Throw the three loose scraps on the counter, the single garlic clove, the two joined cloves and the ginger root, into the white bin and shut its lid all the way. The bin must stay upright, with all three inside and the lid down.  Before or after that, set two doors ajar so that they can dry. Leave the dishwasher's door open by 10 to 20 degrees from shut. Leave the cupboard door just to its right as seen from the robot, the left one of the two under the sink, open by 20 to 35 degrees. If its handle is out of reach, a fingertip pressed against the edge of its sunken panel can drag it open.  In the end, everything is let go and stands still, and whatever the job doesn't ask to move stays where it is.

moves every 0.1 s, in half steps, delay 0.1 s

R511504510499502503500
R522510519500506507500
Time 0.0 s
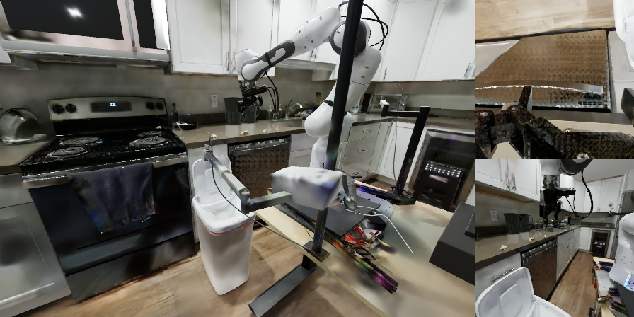C520 R521539540520595525407527473087e601455448

R544518538500510514500
R563526552500514519500
R575530556500516522500
R581528555499516524500
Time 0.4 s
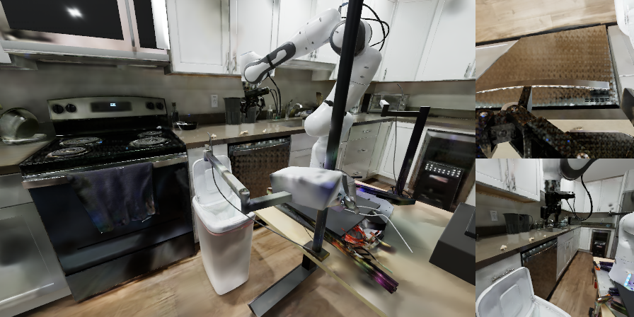C520 R526542546516596524405522478087e601455449

R582528552500514526500
R582526552502514525500
R565518537501510521500
R563520535501510521500
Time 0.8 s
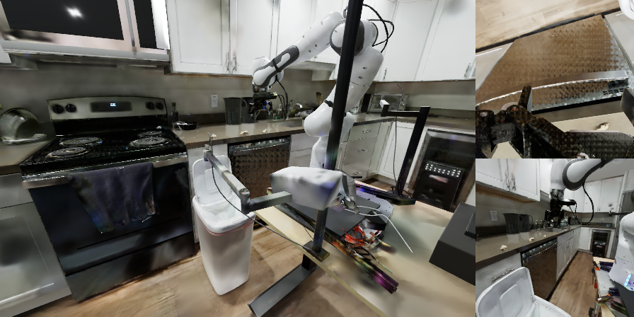C520 R537547555508597523401511487087e604455448

R563520538501510521500
R570524545501512523500
R562520536500510519500
R563520538501510521500
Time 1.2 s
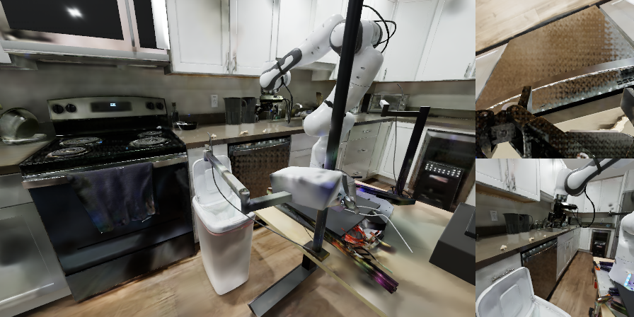C520 R547550563499597523400500495087e605455449

R561522542501510521500
R568526549503512522500
R558522541502510518500
R557526544500510519500
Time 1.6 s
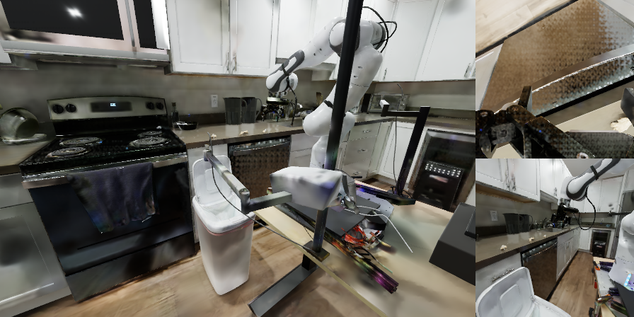C520 R556553570492597524400491502087e607455450

R558528548501510521500
R565530556501512523500
R557526547500510519500
R559528547499510517500
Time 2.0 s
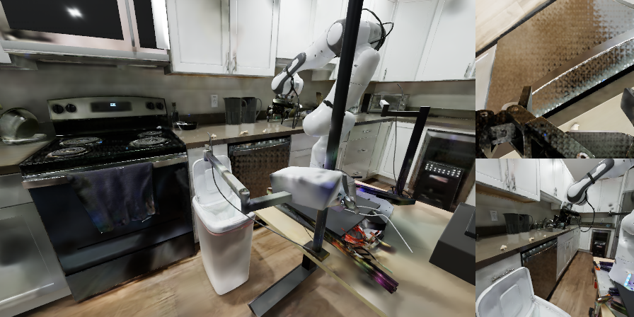C520 R565557577484595525402481509087e607454454

R559528550500512519500
R564528558501512521500
R553522552501510516500
R550522555502510518500
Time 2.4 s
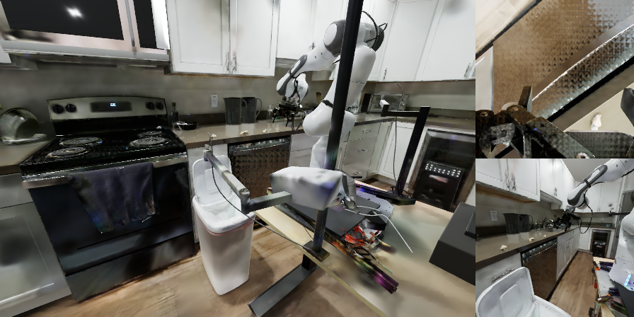C520 R573560583478594526405473516087e608454459

R549522561502510518500
R555526567501512521500
R549522557501510516500
R554524560503510515500
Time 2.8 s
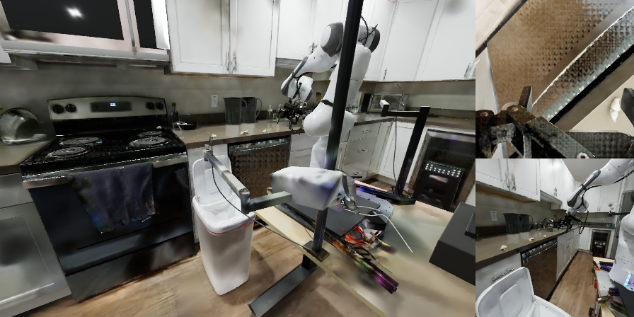C520 R582564591470591528410463523087e607454467

R554524565502510518500
R562526569503512519500
R552522557503510515500
R552526557501508516500
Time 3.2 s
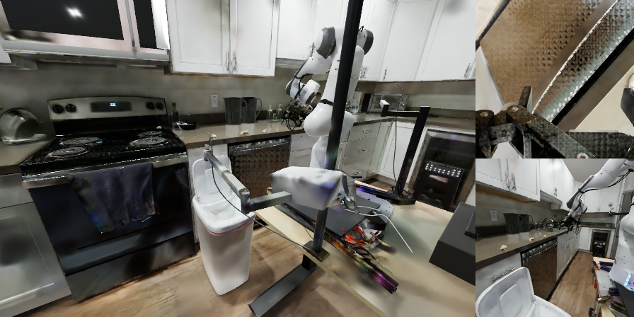C520 R592568599464588532416455529087e606454476

R548528559500508519500
R555530567503510522500
R546524556503508515500
R550530558504508517500
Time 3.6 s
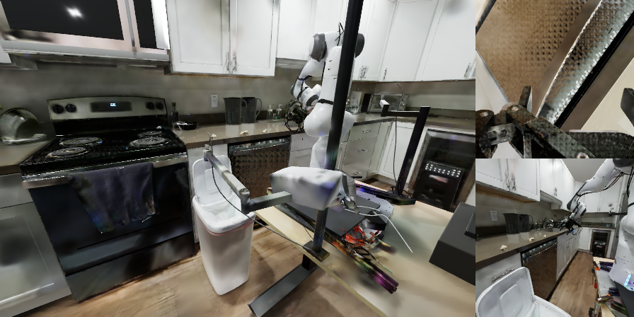C520 R599572606459584535422447535087e603456485

R551532560505510518500
R557536565507512522500
R566544569510514522500
R568550571510514522500
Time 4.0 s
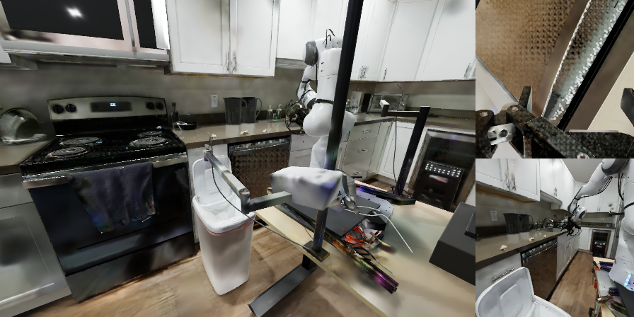C520 R606577613454579541431439539087e600460496

R563550571511514521500
R559554572514514522500
R555556574517514522500
R550556570516514521500
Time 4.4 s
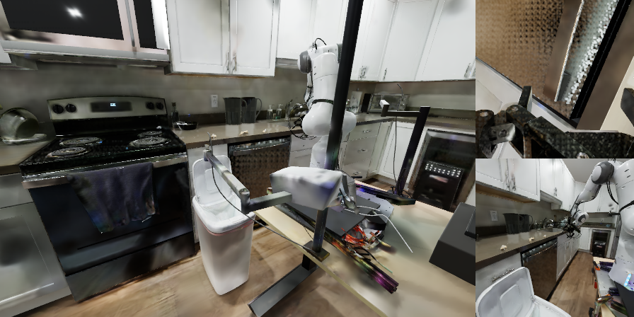C520 R615584622450571550442430541087e600467508

R549560568519514521500
R548564569519514521500
R544560564520514520500
R543566563523514521500
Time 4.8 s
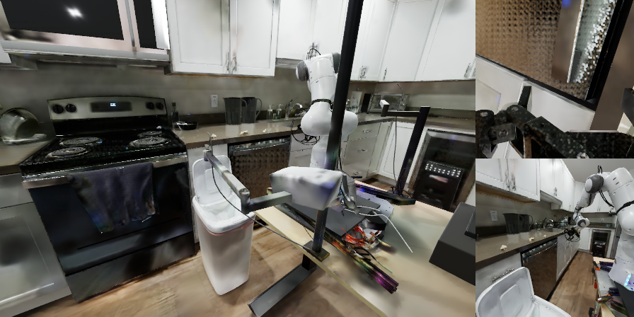C520 R622593630448561559454421540087e603475519

R542568564526516521500
R537566560525516520500
R537570560526516519500
R537572560529518519500
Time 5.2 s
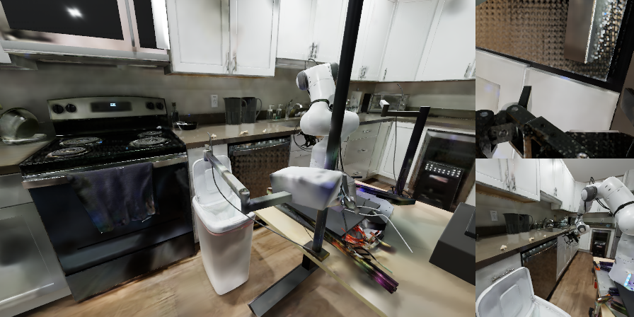C520 R627602636448550569464414536087e607484528

R534568556528516517500
R536574555528518517500
R536576555531520518500
R533572555530518516500
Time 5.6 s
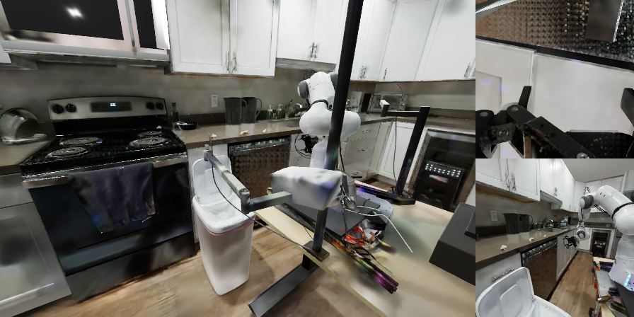C520 R632614644452535580477406527087e613498536

R533576555531520518500
R536576555533520517500
R535572554533520517500
R536572551530518516500
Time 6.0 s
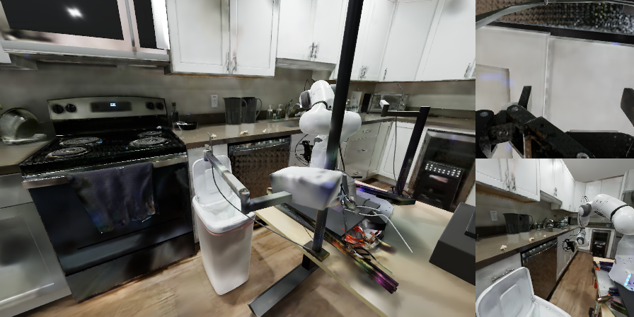C520 R635623650457522588487402518087e618511540

R535564546529518515500
R533554543525516512500
R528544539524514511500
R525536534520512509500
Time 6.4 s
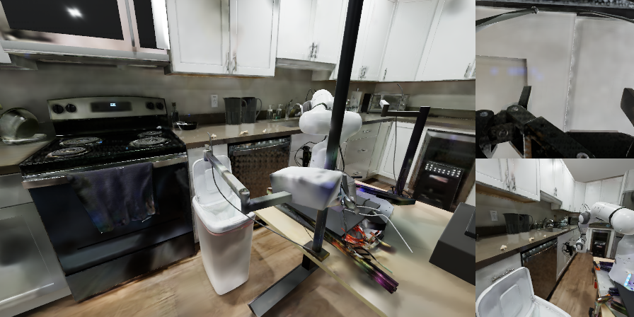C520 R639634656464508593496400507087e623528542

R521528529519510507500
R520522523515508505500
R516516518514508503500
R517514515512508504500
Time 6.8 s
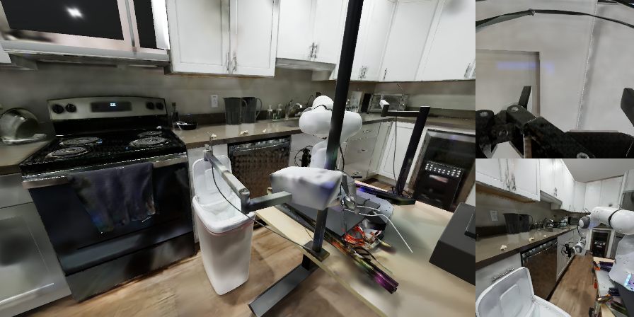C520 R641639659467502595499400502087e626537542

R516514513512508504500
R515514512512508504500
R514512510512508504500e526540488
R512508507509506503500e524530489
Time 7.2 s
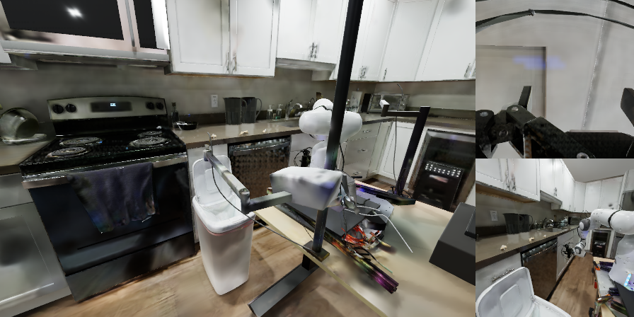C520 R642640661469499595501400499087e626541542

R511502502508504502500
R510500501504502499500
R506500498
hold
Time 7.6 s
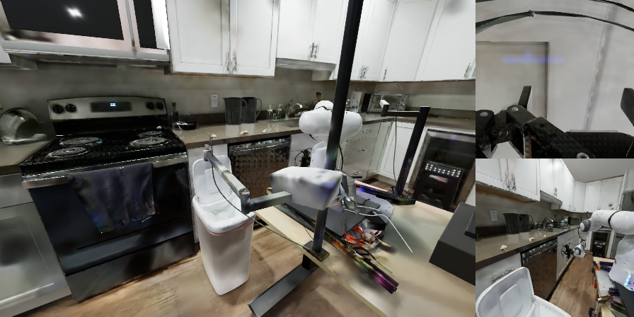C520 R643641661472496596502400497087e628544541

hold
R501502497
hold
hold
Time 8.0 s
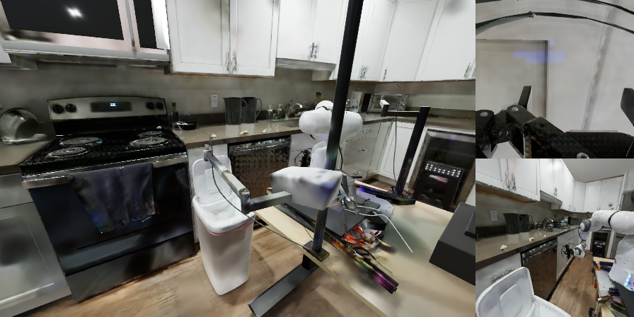C520 R643641661472496596502400496087e629544540

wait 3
R500500507
R501500516
R505500533500500500489
R507502541500500500489
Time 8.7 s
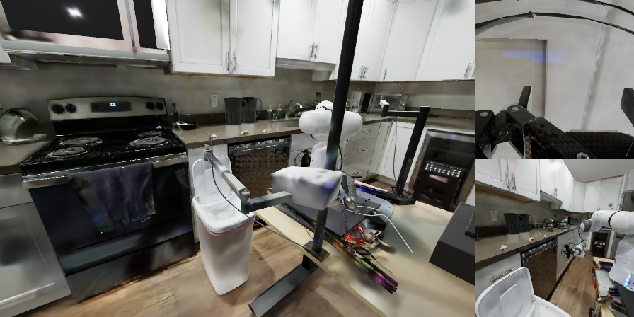C520 R643640663471494596501400494085e629545540

R509506547498500501492
R508510542
R505512537495500503500
R503512534493500504500
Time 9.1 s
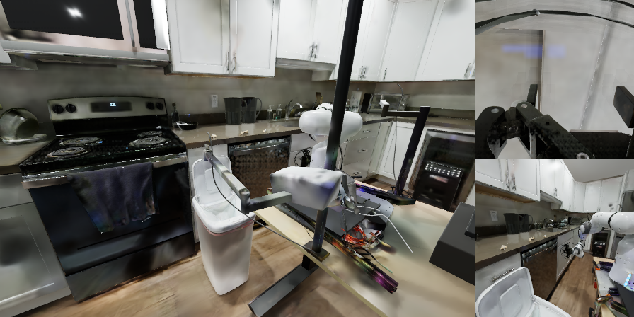C520 R645639667471493595500400493076e629549540

R501512531493500504500
R499510527493500504500
R495510525493500504500
R492512524493500504500
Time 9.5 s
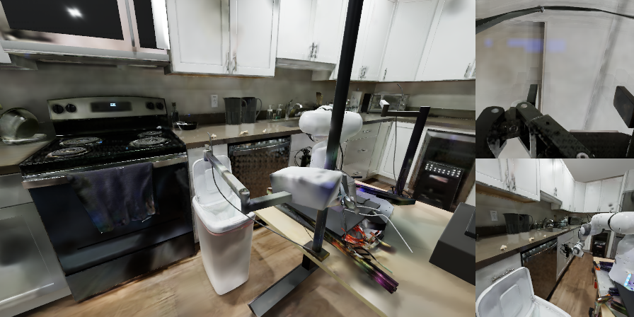C520 R646639670471493596500400492076e629553539

R490512521493500504500e498518497
R489510519493500504500e498514497
R493510514493500504500
R500508512493502504500
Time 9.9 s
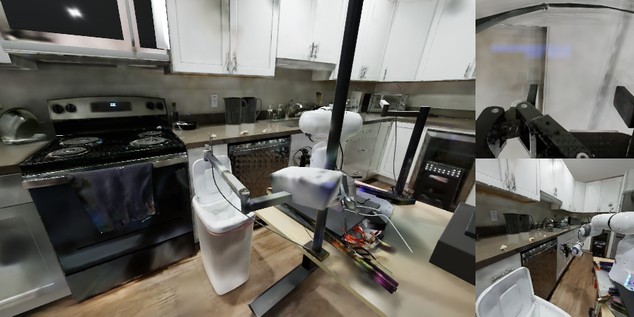C520 R644640673471493595500400493076e629555538

R503508508493502504500
R502508506493502504500
R501508504493500504500
R501508504493500504500
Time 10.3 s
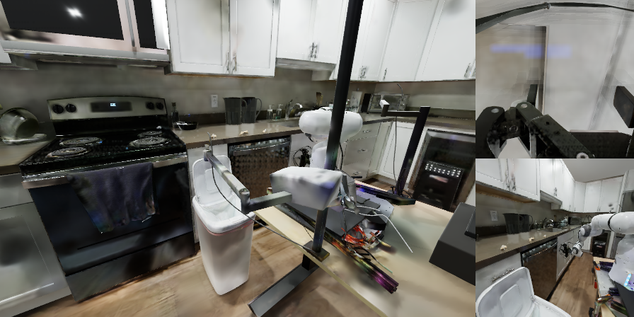C520 R644640673471493596500400493076e629555538

R501506504495500503500
R499504503
R498504501
R496504501
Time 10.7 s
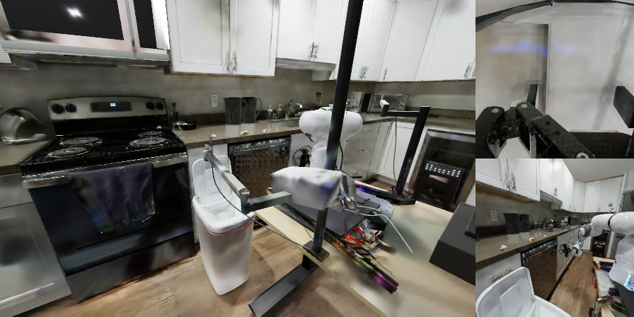C520 R645641673472495596501400495076e629555538

R497502499
hold
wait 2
R498500501500500500494
R497500499500500500494
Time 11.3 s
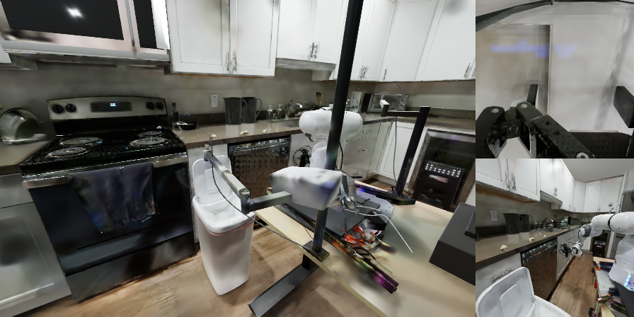C520 R644641673472495596502400495075e629556538

R497500499500500500489
R499500498500500500494
R501500497500500500490
R497500499500500500494
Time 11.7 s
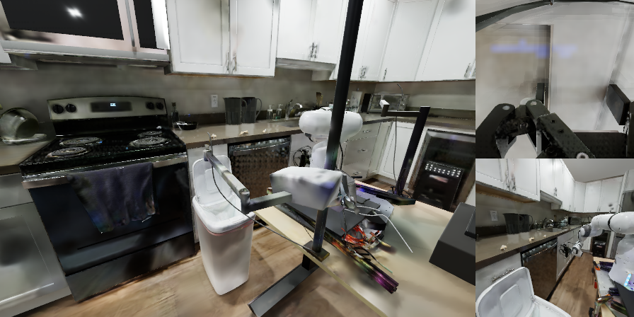C520 R645641673472495596502400495063e629556538

R497500499500500500489
R496500501499500498494
R496502501499500498489
R494502499499500498489
